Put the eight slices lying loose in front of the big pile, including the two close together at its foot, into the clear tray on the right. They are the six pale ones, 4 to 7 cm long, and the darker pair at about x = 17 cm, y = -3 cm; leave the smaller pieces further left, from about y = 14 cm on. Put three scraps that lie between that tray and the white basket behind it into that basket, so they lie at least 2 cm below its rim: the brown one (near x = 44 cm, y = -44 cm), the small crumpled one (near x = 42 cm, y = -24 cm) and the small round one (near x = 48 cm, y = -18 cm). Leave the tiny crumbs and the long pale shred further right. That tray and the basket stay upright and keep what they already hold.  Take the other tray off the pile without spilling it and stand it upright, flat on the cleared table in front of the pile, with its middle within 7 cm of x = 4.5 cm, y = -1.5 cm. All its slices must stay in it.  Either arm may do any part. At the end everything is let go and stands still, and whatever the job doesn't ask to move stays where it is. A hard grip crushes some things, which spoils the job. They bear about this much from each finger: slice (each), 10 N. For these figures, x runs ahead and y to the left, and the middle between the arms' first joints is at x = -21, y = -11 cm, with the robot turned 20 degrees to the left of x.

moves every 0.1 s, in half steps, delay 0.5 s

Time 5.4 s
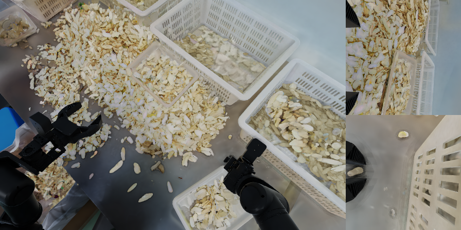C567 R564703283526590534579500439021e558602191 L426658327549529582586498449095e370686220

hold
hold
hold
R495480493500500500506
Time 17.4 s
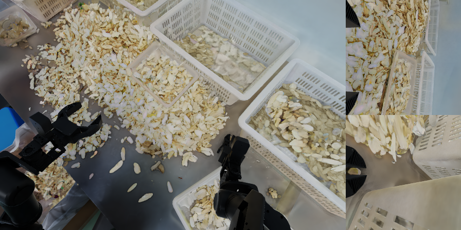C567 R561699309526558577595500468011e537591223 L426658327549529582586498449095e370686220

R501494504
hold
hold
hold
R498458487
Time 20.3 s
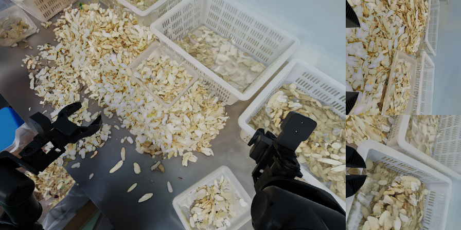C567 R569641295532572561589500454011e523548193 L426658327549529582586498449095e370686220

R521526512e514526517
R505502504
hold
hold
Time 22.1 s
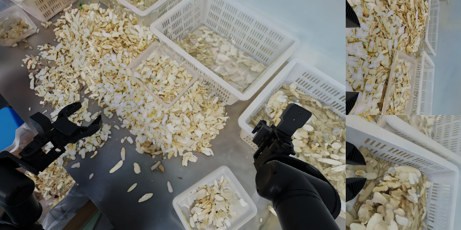C567 R579653304537572559584500446020e535561201 L426658327549529582586498449095e370686220

R463434430500500500527
R462432429500500500511
R477460457
R495486486
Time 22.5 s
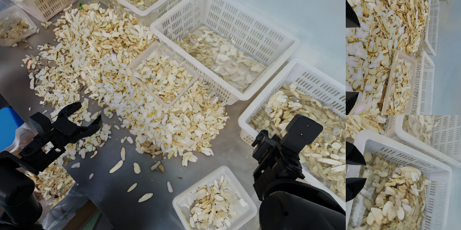C567 R571639290538572558584500446025e531551184 L426658327549529582586498449095e370686220

R502504496
hold
hold
hold
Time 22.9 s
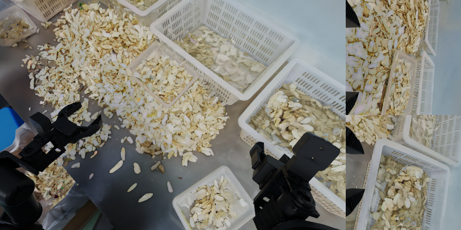C567 R564627277537572558585500447056e526547167 L426658327549529582586498449095e370686220

R519524499500504503500e516510506
R567590494499508508500e558540523
R620680472494514512500e601582539
R642758427488522514500e620618538
R581676438490514510500e571580521
R563680412486514508500e557582509
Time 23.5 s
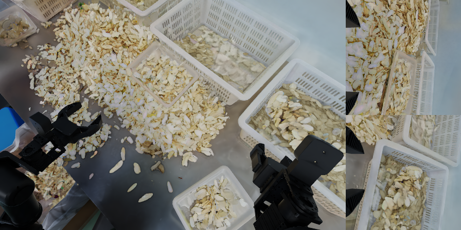C567 R565627276538572558584500446057e528548166 L426658327549529582586498449095e370686220

R570692394488512504500e560598502
R546688377482512510500e547586497
R515576445492506503500e518536497
R505512494
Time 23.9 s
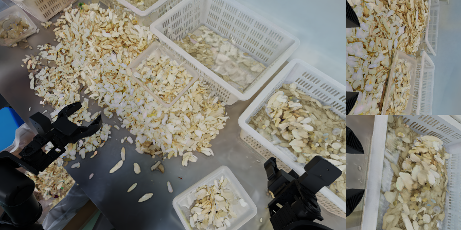C567 R586661269538577552578503438057e544563171 L426658327549529582586498449095e370686220

hold
hold
hold
hold
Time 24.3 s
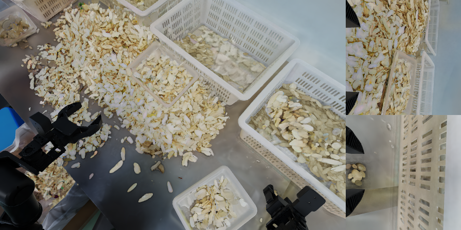C567 R596693251539582542574500432057e553578171 L426658327549529582586498449095e370686220

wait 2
R501510502
R502520503
R504524502
R504522502
R504520502
R504518502
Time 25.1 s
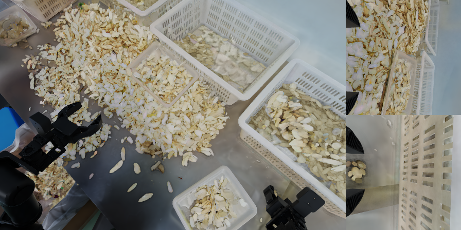C567 R597694251539582542574500432057e554580172 L426658327549529582586498449095e370686220

R504516502
R506514501
R506512501
R504510502
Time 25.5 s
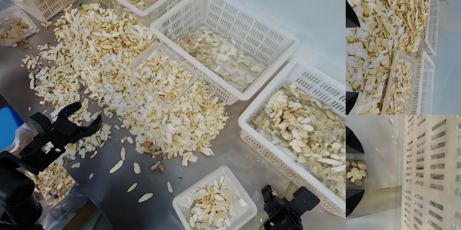C567 R597698251539582542574500432057e555583173 L426658327549529582586498449095e370686220

R501504502500500500495
R501500502500500500495
R501498502500500500494
R503500500500500500494
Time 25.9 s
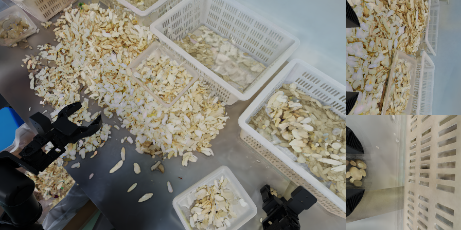C567 R598702252539582542573500432057e556585174 L426658327549529582586498449095e370686220

R502500499500500500494
R500500500500500500494
R500500500500500500494
R500500500500500500494
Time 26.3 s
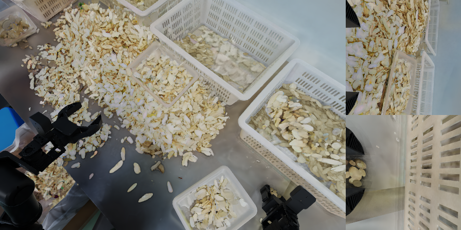C567 R598703252539582542573500432053e556586174 L426658327549529582586498449095e370686220

R500500500500500500494
R500500500500500500495
hold
R500500500500500500507
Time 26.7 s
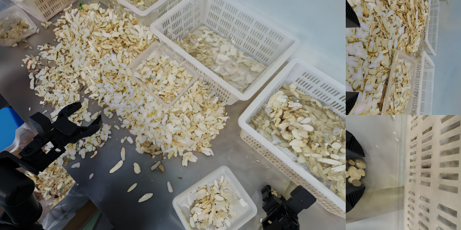C567 R598703252539582542573500432046e556586174 L426658327549529582586498449095e370686220

R498480497
R494460495
R497468500
R500488500
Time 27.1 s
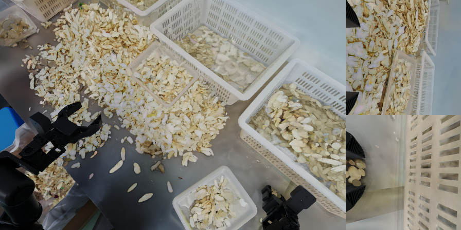C567 R598703252539582542573500432044e556586174 L426658327549529582586498449095e370686220

hold
hold
hold
R503458493
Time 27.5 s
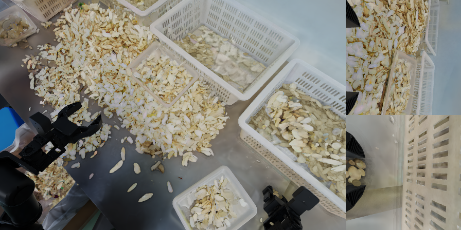C567 R597698251539582542574500432044e555583173 L426658327549529582586498449095e370686220

R506418488
R512394486
R513398476
R515400472
R518400473
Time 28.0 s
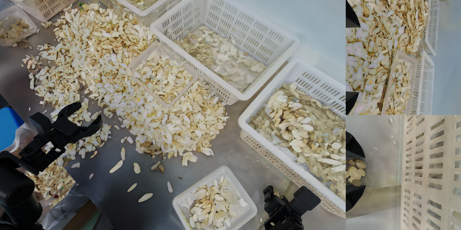C567 R597697251539582542573500432044e554581172 L426658327549529582586498449095e370686220

R521400478
R526398484
R538400502
R544406518
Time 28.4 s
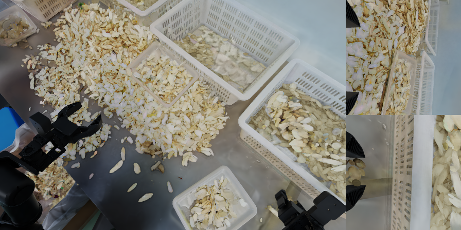C567 R599677247539582542574500432044e547568166 L426658327549529582586498449095e370686220

R550414540
R556424551
R536456534
R514486512
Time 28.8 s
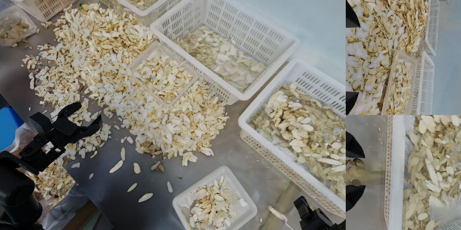C567 R603658243538582542574500432044e538557163 L426658327549529582586498449095e370686220

hold
hold
hold
R506506515e509508513
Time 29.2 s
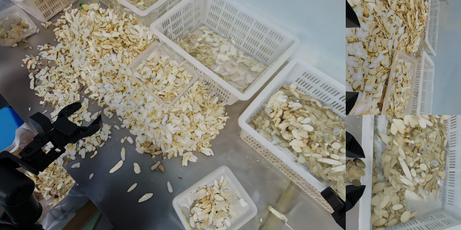C567 R612642249539582542573500432044e536554169 L426658327549529582586498449095e370686220

R521524547499502498500e530530533
R539548573499508496500e552560554
R551568579502514499500e561582559
R558574562503520500500e558592552
R556568531504522502500e547584535
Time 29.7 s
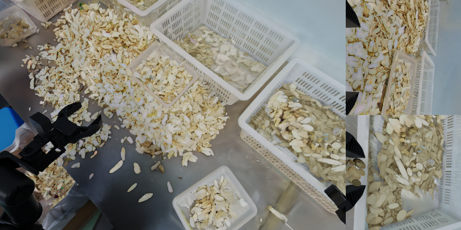C567 R613641251539582542573500432044e537556172 L426658327549529582586498449095e370686220

R539548510502516503500e528556519
R518520502501508502500e511524509
R505502504
hold
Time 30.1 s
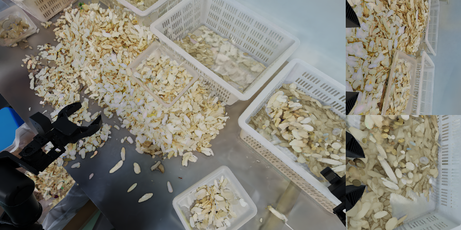C567 R622651263544581539568498426044e546566180 L426658327549529582586498449095e370686220

hold
hold
hold
R503510500
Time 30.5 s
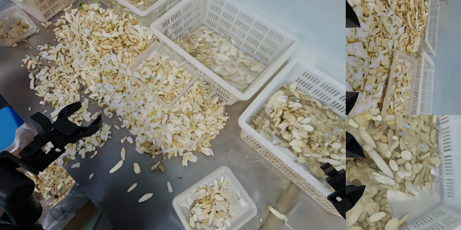C567 R628659266546581536561500420044e552577185 L426658327549529582586498449095e370686220

R504522502
R504532502
R504528502
R502516499499498498514
R502504499500498500511
R480464482500500500508
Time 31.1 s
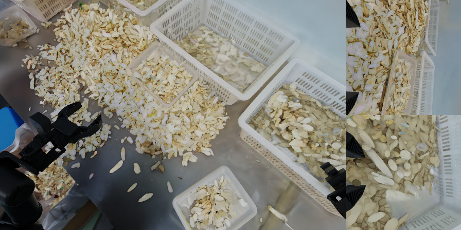C567 R628660266547581536560500420044e552577185 L426658327549529582586498449095e370686220

R465426464
R446410462503498500494
R435416460503498500495
R428424460500500500494
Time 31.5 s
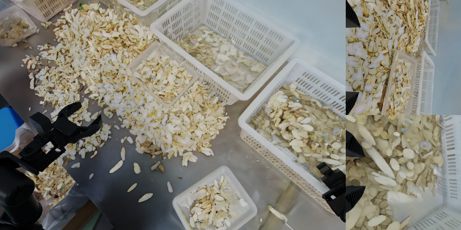C567 R629664267547581536561500421049e552578185 L426658327549529582586498449095e370686220

R424426461501500502494
R424428461501498502494
R424428461502498499494
R454456476502498499494
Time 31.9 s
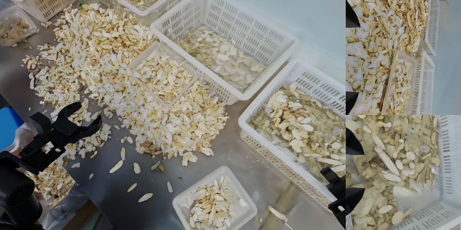C567 R620649258547581535560499420050e549571171 L426658327549529582586498449095e370686220

R485486493500498500494
R498504497498500501495
hold
hold
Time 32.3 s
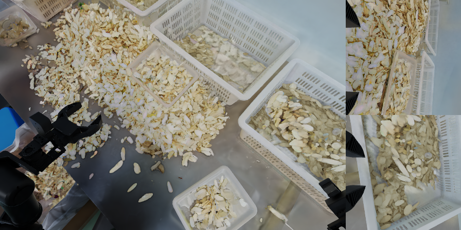C567 R606636251547581535560500420045e545566159 L426658327549529582586498449095e370686220

hold
hold
R498500504e500498503
R490498517497496495500e496490515
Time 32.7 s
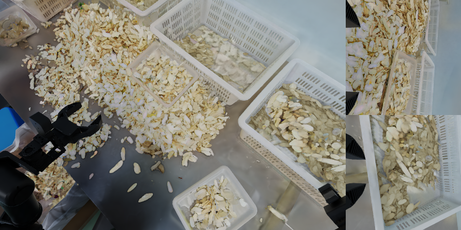C567 R602633249547581536561500421038e542564154 L426658327549529582586498449095e370686220

R475496534491490491500e491480533
R456498555488484489500e488472552
R436508577485478489500e485468572
R412526594482472488500e482470593
R382550607478466489500e479478610
R350578613475460493500e478490625
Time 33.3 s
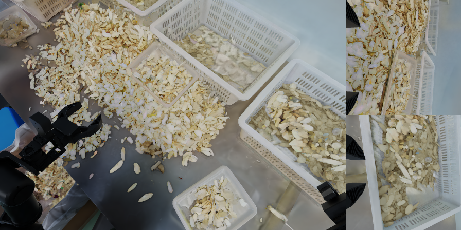C567 R601632252548581535562497422037e541562157 L426658327549529582586498449095e370686220

R319606611474456498500e473504636
R290632594473452504500e470522641
R264650571472450510500e467540641
R244658539472450515500e463556636
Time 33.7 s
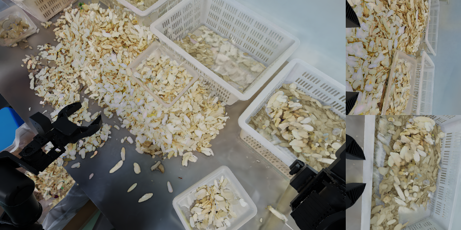C567 R587634268549580534573483434037e538557172 L426658327549529582586498449095e370686220

R233654507473450521500e461568625
R236640476476454524500e459574609
R250618454477460526500e461576594
R275592438480466527500e462574575
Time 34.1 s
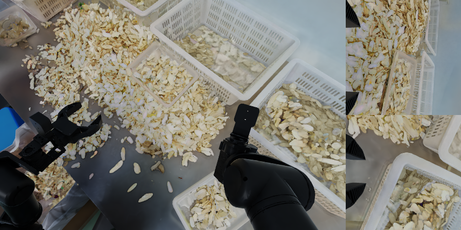C567 R549656289540585534589473464037e532558199 L426658327549529582586498449095e370686220

R316566436483472524500e469564556
R363542445487480519500e476548539
R417522465492490513500e486530522
R465508485496496505500e496512508
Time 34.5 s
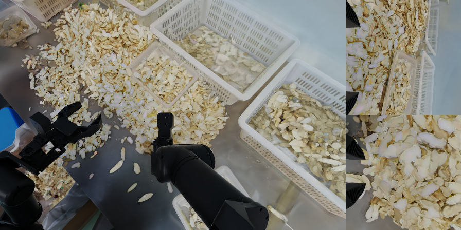C567 R496685290516595527599483500037e524570223 L426658327549529582586498449095e370686220

R493502497
hold
hold
hold
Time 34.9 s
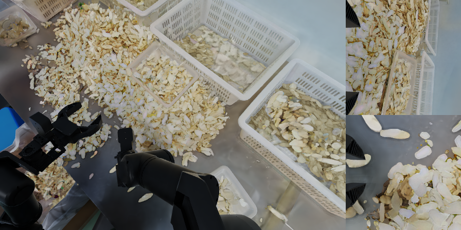C567 R463697279498598518598498518037e518582234 L426658327549529582586498449095e370686220

R498512501
R496524501
R497530500e520550508
R500526500e527556503
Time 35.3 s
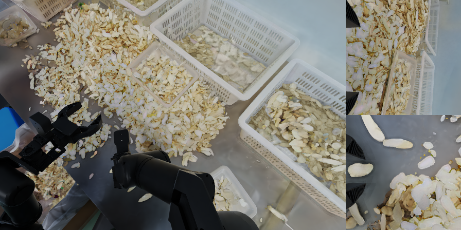C567 R460698277497599517598500520037e517584235 L426658327549529582586498449095e370686220

R496516498500502503495
R496504501501502502495
R498498501500502500493
R499498498500500500493
R500500500500500500493
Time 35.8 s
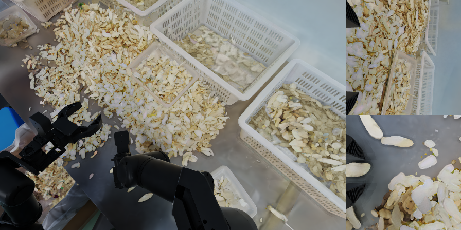C567 R460702278497599517598499520037e519588236 L426658327549529582586498449095e370686220

R500500500500500500493
R500500500500500500493
R500500500500500500493
R500500500500500500495
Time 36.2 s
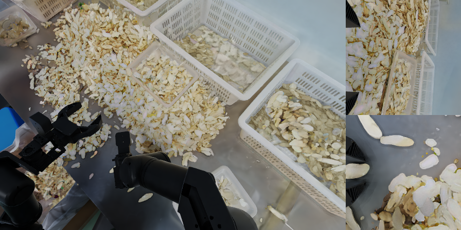C567 R459704277497599517598500519031e521592236 L426658327549529582586498449095e370686220

hold
hold
hold
R500476500
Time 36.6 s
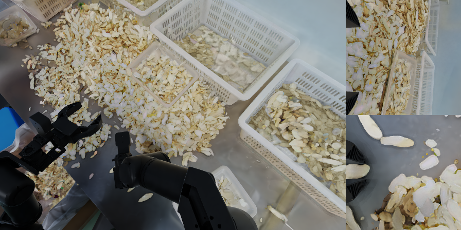C567 R459703277497599517598500519023e521592236 L426658327549529582586498449095e370686220

R500450500
R529424489
R560416475e570462436
R545448483e552484456
R507482495
R496498498
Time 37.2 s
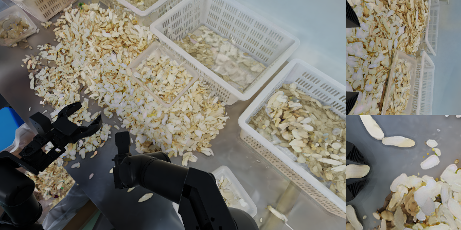C567 R460701277497599516598500518022e522590235 L426658327549529582586498449095e370686220

hold
hold
R534500510502504499500e511496488
R633504529499516496500e541488457
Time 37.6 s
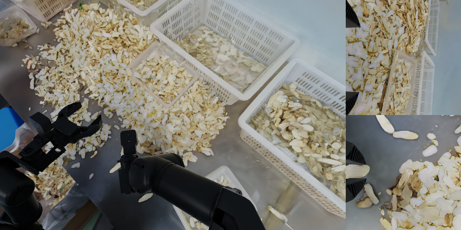C567 R468689274497599517598500518022e530584227 L426658327549529582586498449095e370686220

R754506531494534495500e571482416
R832506496489550495500e586484386
R713502482492534496500e550492425
R691504441490534500500e543500426
R699508401486536508500e549504409
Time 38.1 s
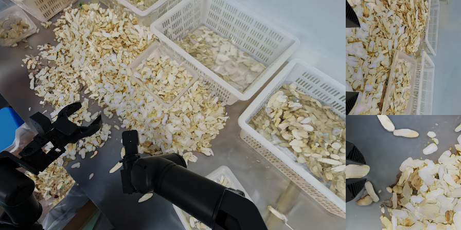C567 R473689275497599517599500517022e532584224 L426658327549529582586498449095e370686220

R678510409488536504500e540510421
R566502458494514502500e513504469
R514498495
hold
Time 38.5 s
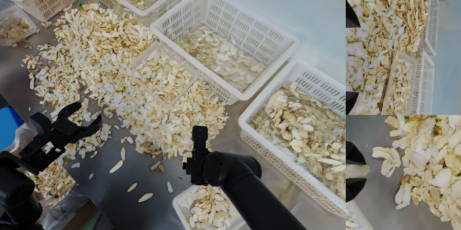C567 R523691273502599510600498492022e545582208 L426658327549529582586498449095e370686220

hold
hold
hold
R500512500
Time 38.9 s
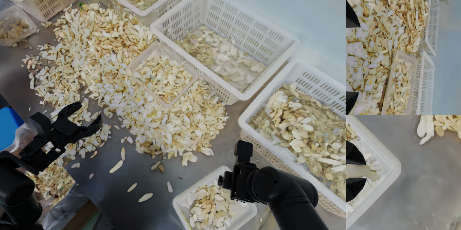C567 R548692260501600503597500476022e551583196 L426658327549529582586498449095e370686220

R500524500
R499532498
R499528498
R499516498500500500508
R498506501500502500508
R497478500500500500506
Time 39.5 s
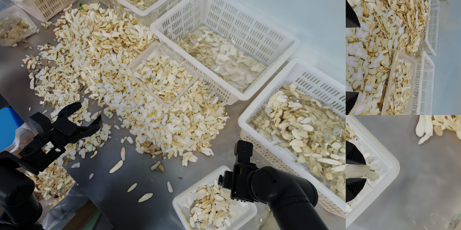C567 R548693260501600503597500476022e551583197 L426658327549529582586498449095e370686220

R499454498
R469428512
R436420520
R454450515
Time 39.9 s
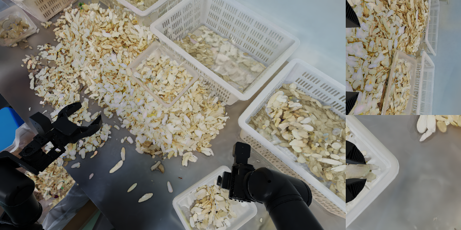C567 R548697260501600503597500476025e551585198 L426658327549529582586498449095e370686220

R487484506
hold
hold
R486504512502498496500e497500507
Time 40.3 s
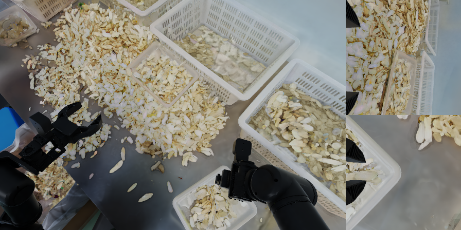C567 R544687261501600503597500475029e550581196 L426658327549529582586498449095e370686220

R446512545508488490500e485502535
R384520574513478484500e471506570
R331526580515472482500e459516588
R305526559515472487500e454524591
R317522531513476494500e456528577
